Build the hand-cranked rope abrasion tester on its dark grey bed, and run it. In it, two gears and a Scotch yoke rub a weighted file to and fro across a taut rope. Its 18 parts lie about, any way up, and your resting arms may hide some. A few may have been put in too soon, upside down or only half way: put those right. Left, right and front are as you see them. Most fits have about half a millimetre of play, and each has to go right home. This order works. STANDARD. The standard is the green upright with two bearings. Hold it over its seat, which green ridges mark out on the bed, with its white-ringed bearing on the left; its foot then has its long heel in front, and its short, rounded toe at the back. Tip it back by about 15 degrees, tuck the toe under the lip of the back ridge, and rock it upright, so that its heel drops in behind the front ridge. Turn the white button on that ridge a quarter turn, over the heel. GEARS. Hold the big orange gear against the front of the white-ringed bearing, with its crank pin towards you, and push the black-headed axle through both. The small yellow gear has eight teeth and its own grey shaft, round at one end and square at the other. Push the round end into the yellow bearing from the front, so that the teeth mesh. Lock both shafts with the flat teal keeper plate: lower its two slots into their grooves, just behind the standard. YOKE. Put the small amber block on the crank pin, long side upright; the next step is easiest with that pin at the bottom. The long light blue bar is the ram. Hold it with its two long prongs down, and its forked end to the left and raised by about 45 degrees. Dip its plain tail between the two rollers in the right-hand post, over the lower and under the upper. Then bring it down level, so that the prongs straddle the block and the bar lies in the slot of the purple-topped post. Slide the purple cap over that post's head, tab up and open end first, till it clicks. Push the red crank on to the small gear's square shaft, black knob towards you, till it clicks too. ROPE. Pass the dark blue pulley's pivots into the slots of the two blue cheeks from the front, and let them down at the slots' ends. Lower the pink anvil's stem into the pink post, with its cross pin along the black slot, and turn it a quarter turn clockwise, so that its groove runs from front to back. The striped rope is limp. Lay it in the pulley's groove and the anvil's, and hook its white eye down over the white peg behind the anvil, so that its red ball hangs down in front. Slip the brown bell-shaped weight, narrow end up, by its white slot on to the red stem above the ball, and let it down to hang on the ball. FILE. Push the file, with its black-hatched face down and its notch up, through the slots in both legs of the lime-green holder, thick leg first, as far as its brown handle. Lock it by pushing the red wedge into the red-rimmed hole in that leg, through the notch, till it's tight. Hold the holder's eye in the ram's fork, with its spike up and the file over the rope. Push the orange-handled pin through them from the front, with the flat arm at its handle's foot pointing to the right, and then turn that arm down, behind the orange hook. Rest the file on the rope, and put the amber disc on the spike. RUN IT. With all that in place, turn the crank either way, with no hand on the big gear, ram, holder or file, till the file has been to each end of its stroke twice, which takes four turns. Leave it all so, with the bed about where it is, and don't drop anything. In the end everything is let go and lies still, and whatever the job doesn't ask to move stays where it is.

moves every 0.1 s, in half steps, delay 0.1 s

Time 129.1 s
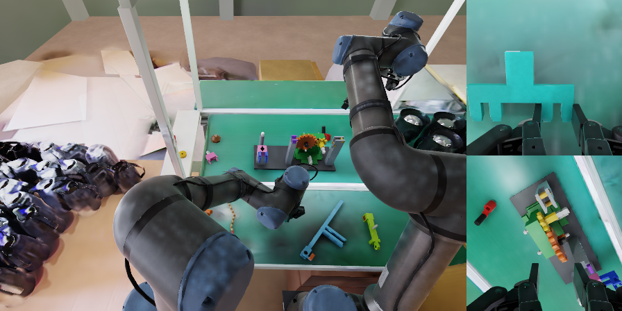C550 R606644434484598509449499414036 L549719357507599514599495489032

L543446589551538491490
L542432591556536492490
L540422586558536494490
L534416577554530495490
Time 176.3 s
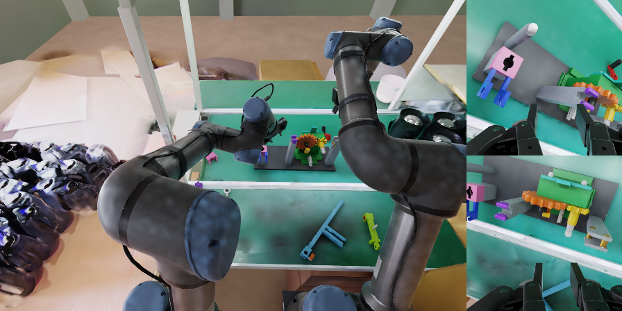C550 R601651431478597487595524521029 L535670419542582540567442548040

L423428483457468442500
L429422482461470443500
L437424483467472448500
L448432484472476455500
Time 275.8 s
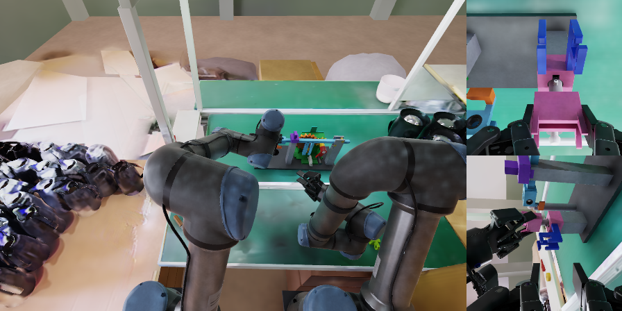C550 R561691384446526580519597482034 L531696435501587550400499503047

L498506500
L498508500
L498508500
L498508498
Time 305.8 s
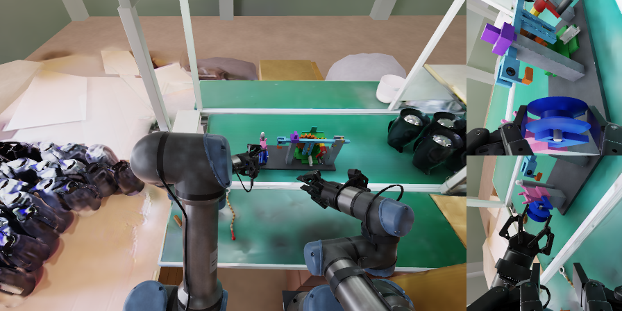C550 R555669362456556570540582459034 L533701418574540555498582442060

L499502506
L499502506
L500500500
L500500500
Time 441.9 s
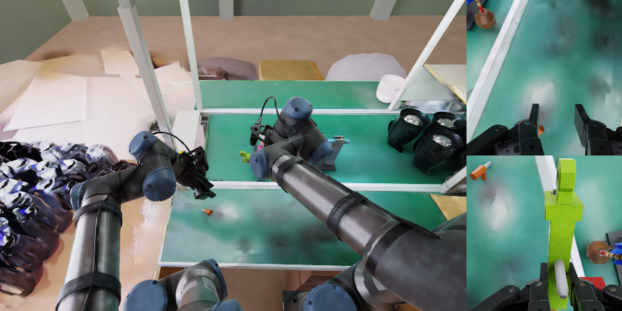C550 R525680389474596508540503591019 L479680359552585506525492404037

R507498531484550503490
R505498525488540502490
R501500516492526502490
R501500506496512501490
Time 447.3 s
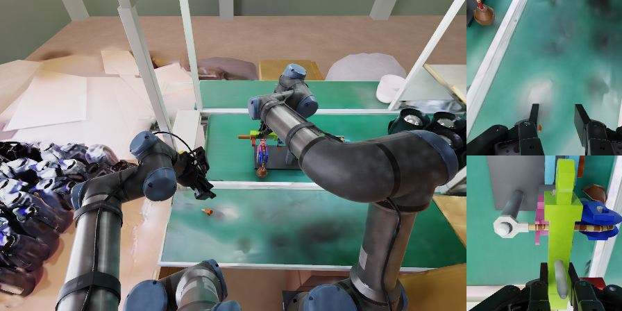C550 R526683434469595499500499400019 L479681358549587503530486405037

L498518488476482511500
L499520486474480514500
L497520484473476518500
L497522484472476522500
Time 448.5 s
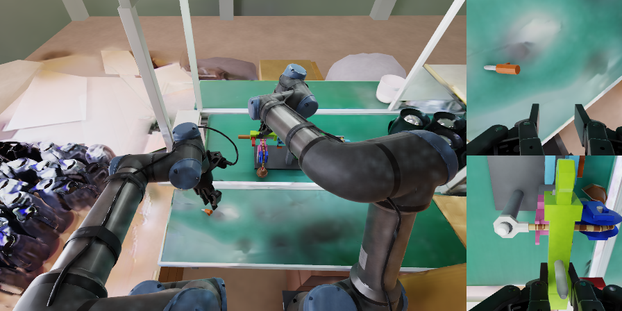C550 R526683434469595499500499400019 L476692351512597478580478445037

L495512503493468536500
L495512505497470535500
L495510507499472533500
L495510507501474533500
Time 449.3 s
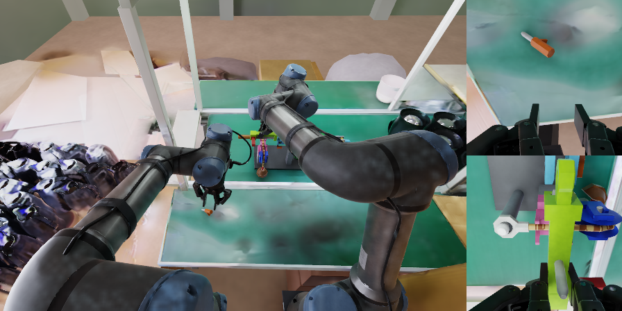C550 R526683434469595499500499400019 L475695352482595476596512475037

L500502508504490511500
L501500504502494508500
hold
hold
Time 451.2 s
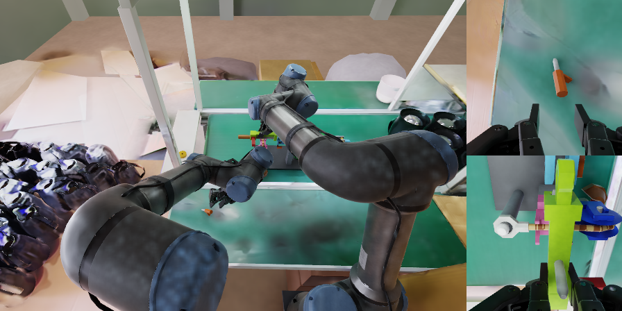C550 R526683434469595499500499400019 L479708360445583495580554526037

L509514506516492509500
L504508501507496505500
hold
hold
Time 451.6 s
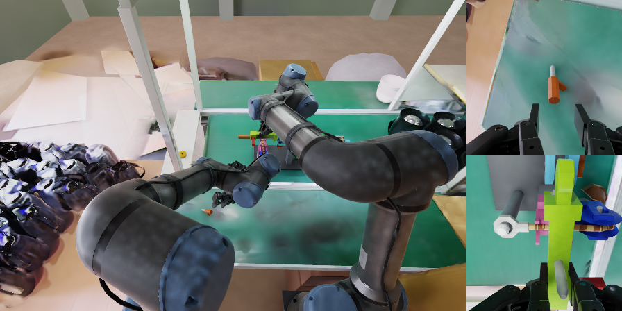C550 R526683434469595499500499400019 L480710361442581498577556532037

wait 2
L494508499
L485518499
L479528498
L478530501
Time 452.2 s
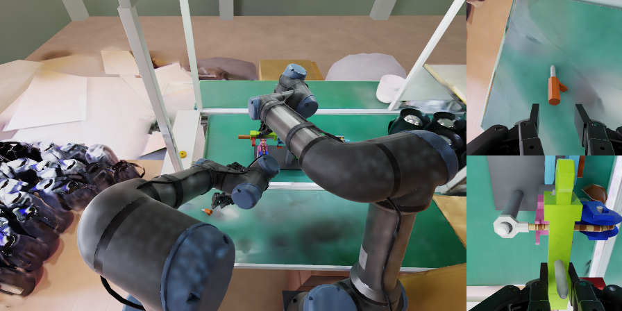C550 R526683434469595499500499400019 L479713361442581498577556532037

L480528500
L478528501500502502500
L485518499
L485520499
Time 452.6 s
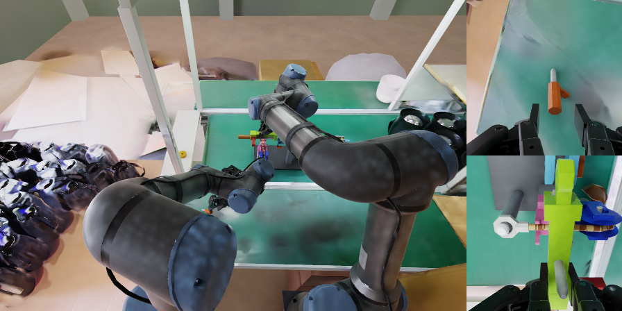C550 R526683434469595499500499400019 L475717361441581499576556532037

L485520499
L481524498
L481522498
L483520497
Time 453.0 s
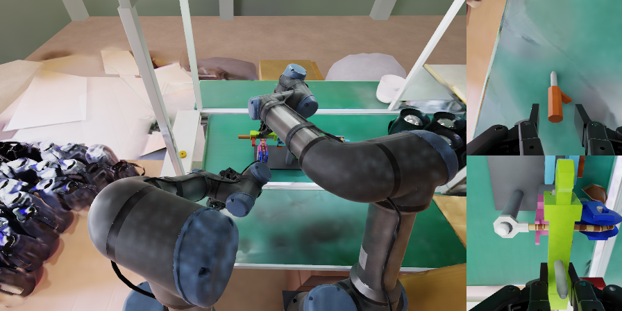C550 R526683434469595499500499400019 L472721361441581499576556532037

L485518499
L492510500500500500463
L496504499500500500463
L498502498500500500464
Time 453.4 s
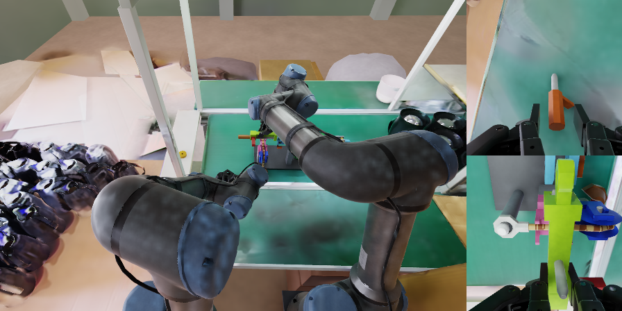C550 R526683434469595499500499400019 L471723361441581499576556532017

L498500498500500500481
L498500498500500500485
L498500498500500500485
L500500498500500500485
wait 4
L500484500
L500468500
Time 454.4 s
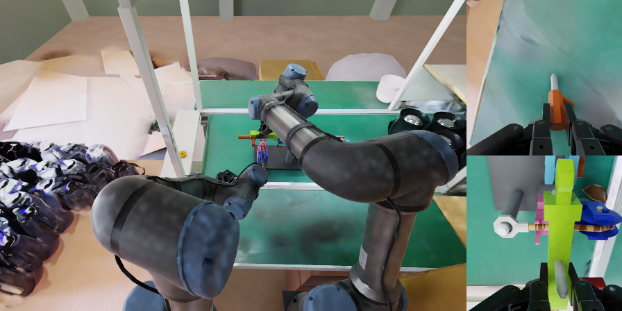C550 R526683434469595499500499400019 L471722360441581499576556532016

L500454502
L500454500
L500470500
L500486500
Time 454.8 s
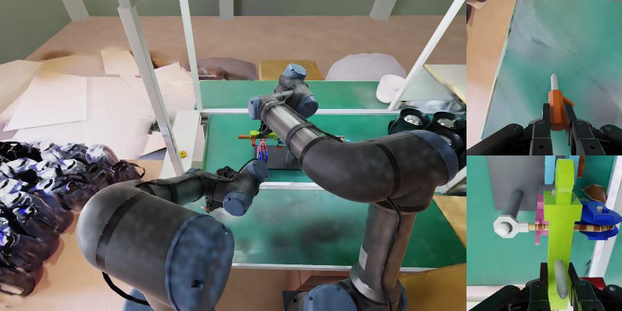C550 R526683434469595499500499400019 L471715360441581499576556532016

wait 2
L505500503502500498490
L514504509507500494490
L530508518516500490490
L548510523523502485490
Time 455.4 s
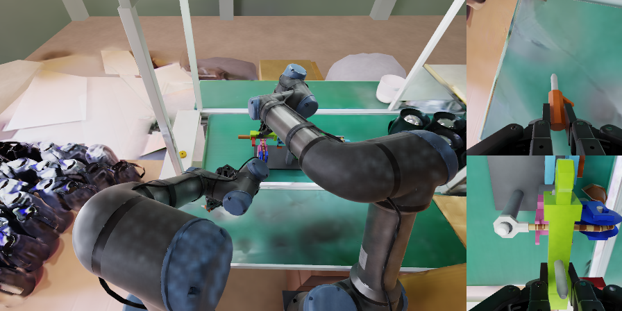C550 R526683434469595499500499400019 L474716363444583505579551535016

L565512527529502482490
L578510529534504477490
L588504531539504471490
L596498529540506467490
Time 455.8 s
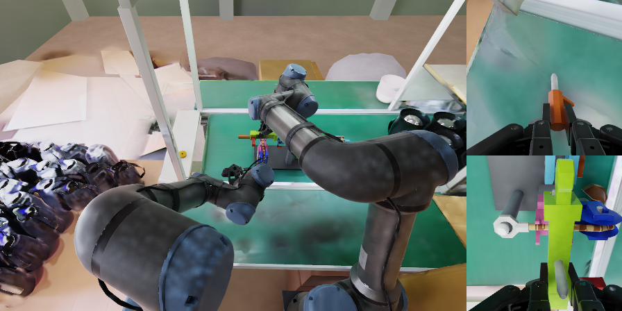C550 R526683434469595499500499400019 L488717368458587525586529542016

L601488526542506465490
L605478521541506463490
L602472511539506463490
L601464505537508462490
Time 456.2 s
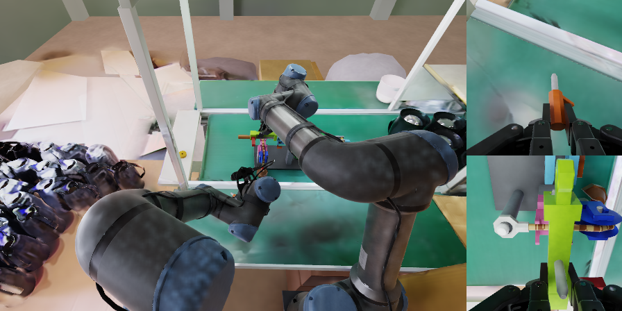C550 R526683434469595499500499400019 L505713372477586546590501543016

L593460497533510462490
L584458493530510465490
L573460487524508470490
L560464485521506475490
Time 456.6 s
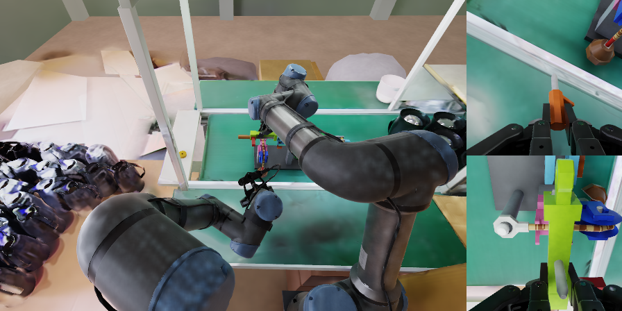C550 R526683434469595499500499400019 L522704372500576565589470535016

L544472487514506481490
L525484491510504488490
L511494494503502493490
L503500495
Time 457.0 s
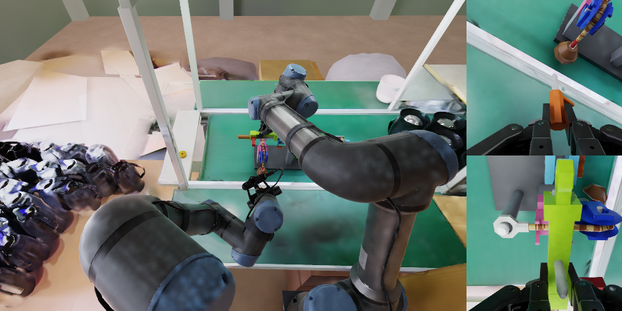C550 R526683434469595499500499400019 L526701370507572569587462531016

L502504498
hold
hold
L506500511502500498490
L527492541506504491490
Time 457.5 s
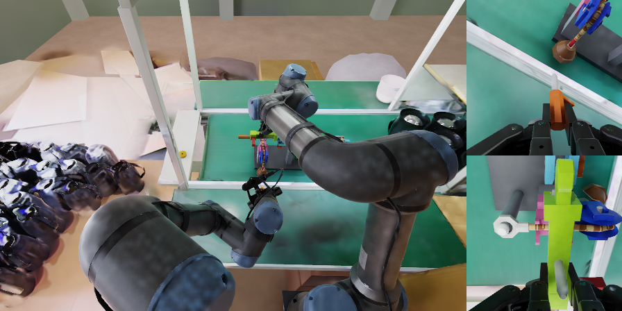C550 R526683434469595499500499400019 L527701371509572569587460530016

L556482582515506483490
L576474619523510475490
L584470640530512469490
L577470645534514468490
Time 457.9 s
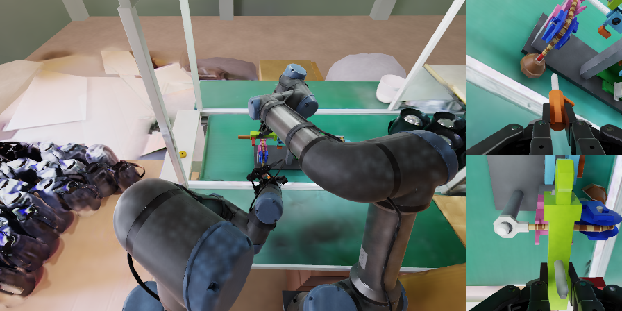C550 R526683434469595499500499400019 L539697389521561576582446520016

L565474636537514472490
L548480615536514476490
L533486587529512484490
L517494554520508490490
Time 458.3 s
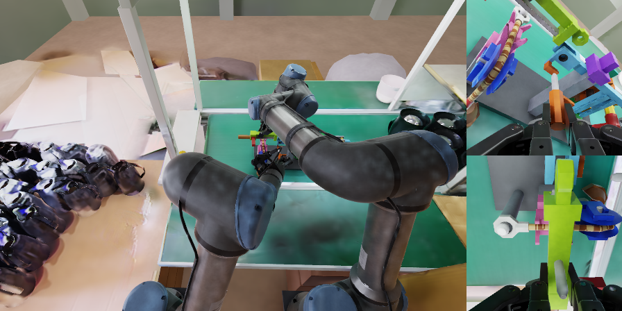C550 R526683434469595499500499400019 L549692412537537585572431498016

L507498523509502496490
L501502506
hold
hold
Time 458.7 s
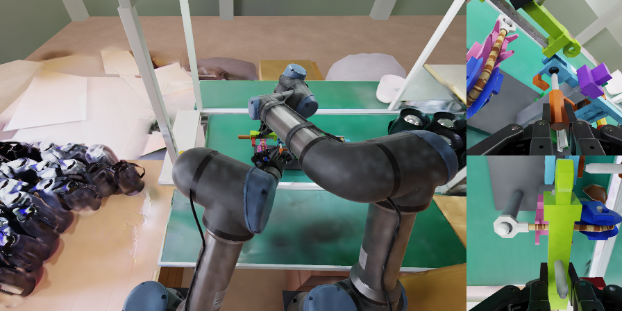C550 R526684434469595499500499400019 L549692414538534586571430496016

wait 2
R500502500
R500504500
R502506500498500502490
R502506500
R502508500
R502508500
R502510500
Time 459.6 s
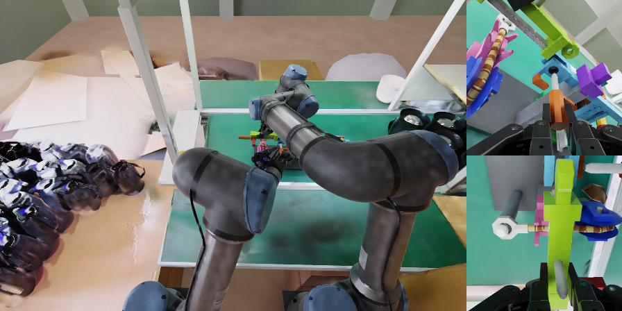C550 R526684434468595499500499400019 L550692414538534586571430496016

R502510500
R500508500
R500508500
R500510500
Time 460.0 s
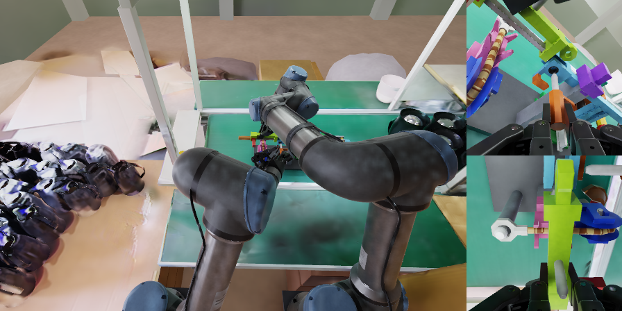C550 R526685434468595499500499400019 L550692414538534586571430496016

R500510500
R500510500
R500508500
R500510500
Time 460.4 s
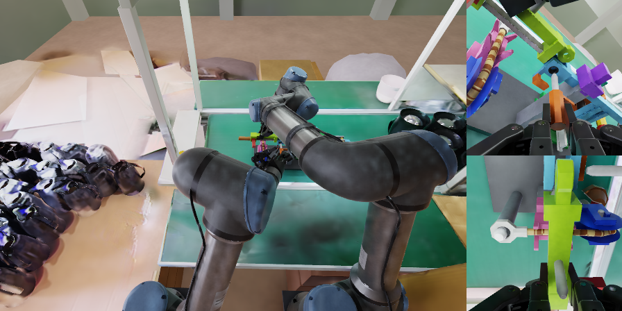C550 R526686434468595499500499400019 L550692414538534586571430496016

R500510500
R500510500
R500510500
R500510500
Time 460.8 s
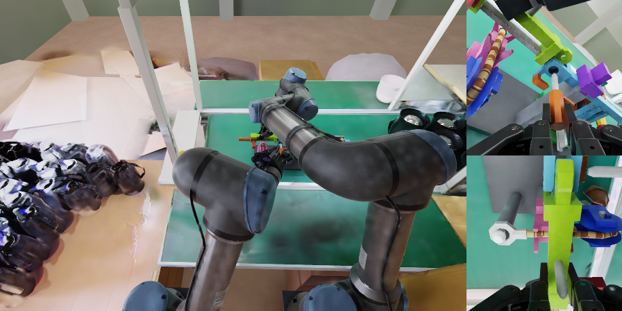C550 R526687434468595499500499400019 L550692414538534586571430496016

R500510500
R500508500
R500508502
R500510502
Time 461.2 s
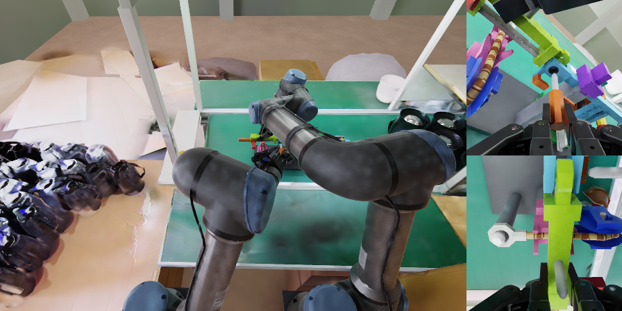C550 R526688434468595499500499400019 L550692414538534586571430496016

R500510500
R500508500
R500508500
R500508500
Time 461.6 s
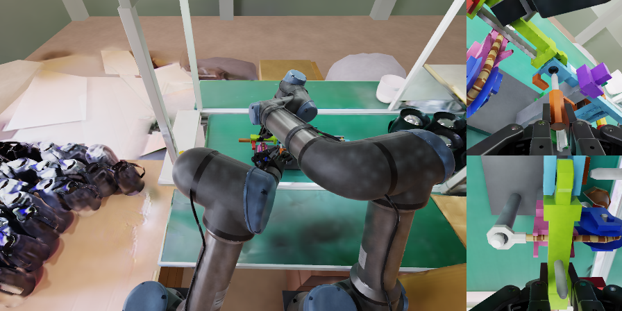C550 R526689434468595499500499400019 L550692414538534586571430496016

R500510500
R500510500
R500510500
R500510500
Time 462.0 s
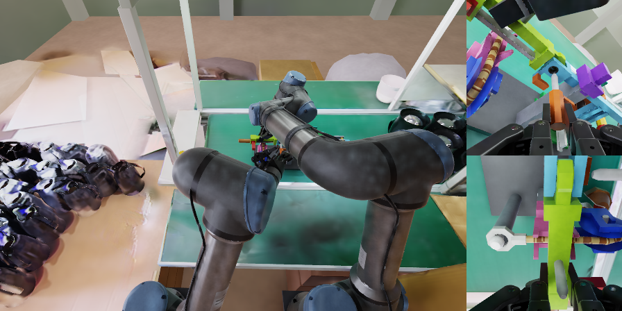C550 R526690434468595499500499400019 L550692414538534586571430496016

R500510500
R500510500
R500510500
R500508500
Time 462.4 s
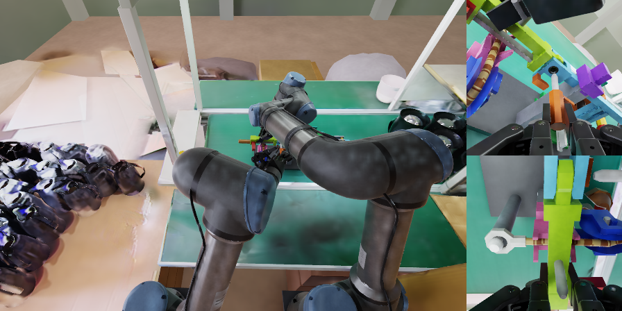C550 R526691434468595499500499400019 L550692414538534586571430496016

R500504500
hold
hold
hold
R500504500
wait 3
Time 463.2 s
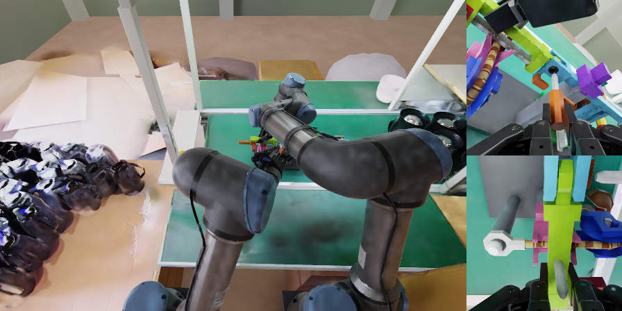C550 R526692434468595499500498400019 L550692414538534586571430496016

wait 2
L500500502
L499500504
L499500504
L499500506
L497500507
L497500507
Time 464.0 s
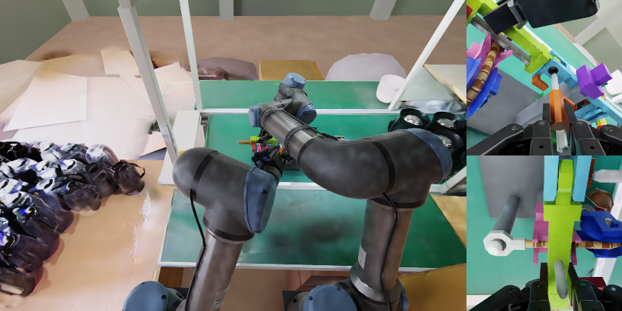C550 R526692434468595499500499400019 L550692414538534586571430496016

L497500507
L499500506
L500500508
L497500507
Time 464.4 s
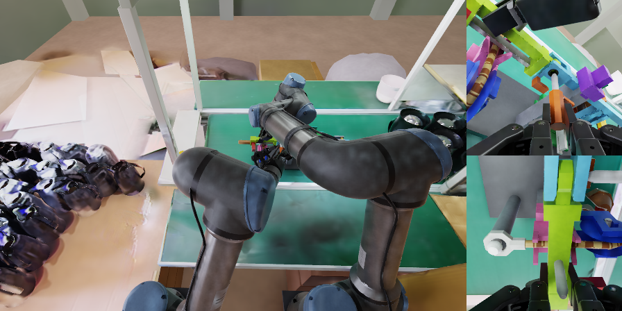C550 R526692434468595499500499400019 L550692416538534586571430496016

L497500507
L497500507
L499500504
L499500506
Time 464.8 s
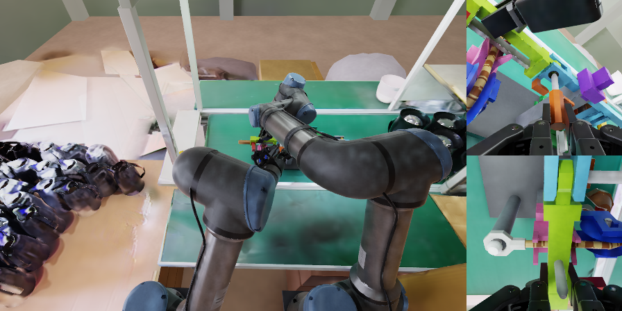C550 R526692434468595499500499400019 L550692416538534586571430496016

L499500506
L500500508
L497500507
L497500507
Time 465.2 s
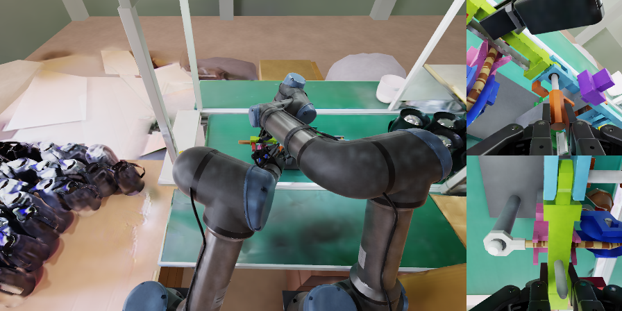C550 R526692434468595499500499400019 L550692417538534586571430496016

L497500507
L499500504
L499500504
L499500506
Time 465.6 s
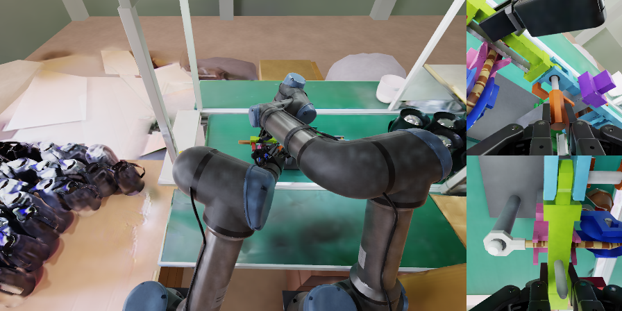C550 R526692434468595499500499400019 L550692418538534586571430496016

L500500508
L499500506
L499500506
L499500506
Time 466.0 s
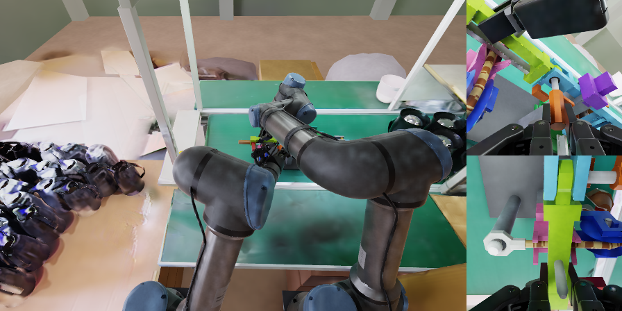C550 R526692434468595499500499400019 L550692419538534586571430496016

L500500508
L499500506
L499500506
L499498506
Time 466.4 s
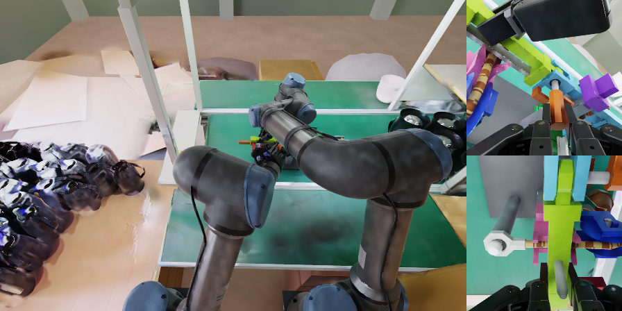C550 R527692434468595499500499400019 L550692420538534586571430496016

L499498506
L499500506
L499500504
L499500506
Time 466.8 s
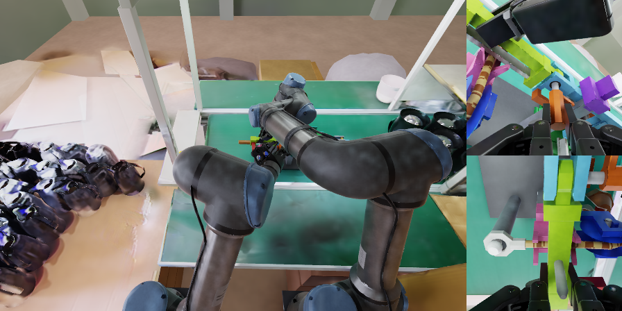C550 R527692434468595499500499400019 L550692421538534586571430496016

L499498506
L499500506
L499500506
L499500506
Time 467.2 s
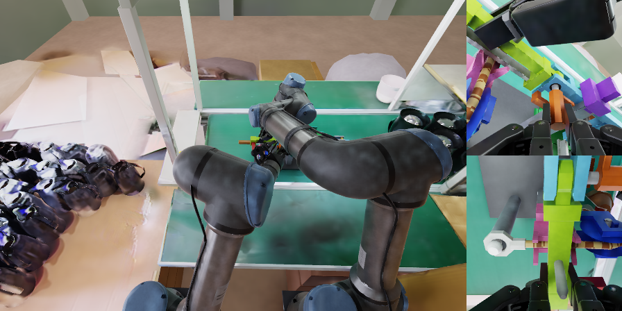C550 R527692434468595499500499400019 L550692422538534586571430496016

L499498506
L499500506
L499500506
L499500506
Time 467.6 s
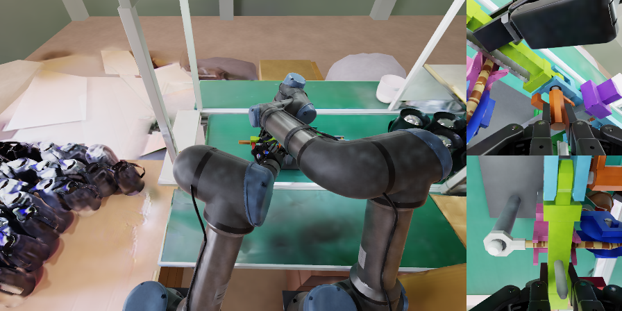C550 R527692434468595499500499400019 L550692423538534586571430496016

L499498506
L500500508
L500500508
L499500504
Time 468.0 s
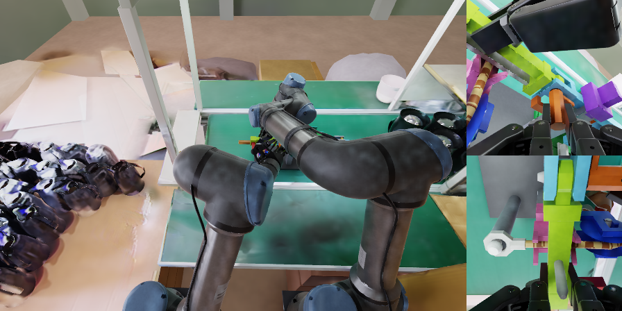C550 R527692434468595499500499400019 L550692424538534586571430496016

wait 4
R500502500
R500504500499500496490
hold
hold
